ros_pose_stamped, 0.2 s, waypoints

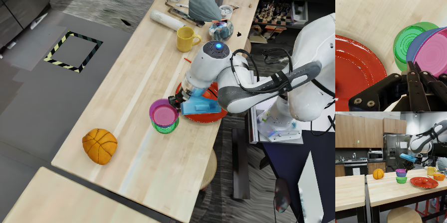R 471 86 122, 26 7 -96, 93 25 27, 2. Camera 481 494 904, 4 -45 -89, -100 -7 -1
pose: {position: {x: 0.4711, y: 0.0858, z: 0.1216}, orientation: {x: 0.602, y: 0.787, z: 0.106, w: 0.082}}
gripper: {position: 0.0018}

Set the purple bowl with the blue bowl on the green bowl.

pose: {position: {x: 0.4700, y: 0.0855, z: 0.1172}, orientation: {x: 0.601, y: 0.788, z: 0.105, w: 0.083}}
gripper: {position: 0.0001}
